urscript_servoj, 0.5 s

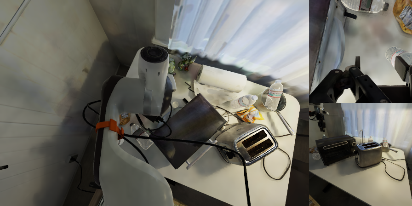R joints 6 11 15 -105 -1 105 31, 522 203 263, -18 -2 -98, 16 99 -5, 58. Camera 415 122 898, 19 10 -98, 43 -90 -1
servoj([0.1019, 0.1933, 0.2666, -1.8285, -0.0171, 1.8389, 0.5441])
rq_move(87)

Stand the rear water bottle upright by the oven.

servoj([0.1641, 0.4390, 0.2763, -1.5443, -0.0136, 1.7899, 0.6474])
